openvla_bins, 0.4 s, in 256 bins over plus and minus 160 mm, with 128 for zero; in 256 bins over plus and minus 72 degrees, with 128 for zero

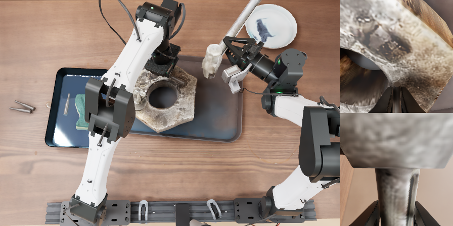R 160 -196 804, -77 -60 22, -2 -31 -95, 31. L -7 -123 886, 15 43 89, 49 -82 31, 8. Camera 913, 1 -30 -95

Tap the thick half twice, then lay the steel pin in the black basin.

170 134 124 130 128 132 0 85 120 116 128 125 124 0
